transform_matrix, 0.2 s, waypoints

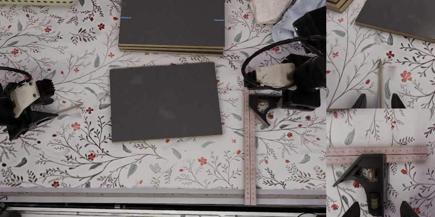R 287 -239 51, 4 26 -96, 100 -4 3, 52. L 252 255 38, 27 -69 -67, -93 -36 -1, 30. Camera -7 -1 875, 30 1 -95, 1 -100 -1
right matrix: 0.033 0.999 0.039 0.287 0.965 -0.042 0.260 -0.239 0.262 0.029 -0.965 0.051; gripper: 0.052
left matrix: 0.237 -0.933 0.272 0.252 -0.631 -0.361 -0.687 0.255 0.738 -0.009 -0.674 0.038; gripper: 0.030

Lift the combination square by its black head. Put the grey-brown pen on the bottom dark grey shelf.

right matrix: 0.033 0.999 0.003 0.275 0.971 -0.033 0.236 -0.245 0.236 -0.005 -0.972 0.049; gripper: 0.053
left matrix: 0.238 -0.935 0.262 0.250 -0.632 -0.354 -0.689 0.255 0.737 -0.002 -0.676 0.037; gripper: 0.029
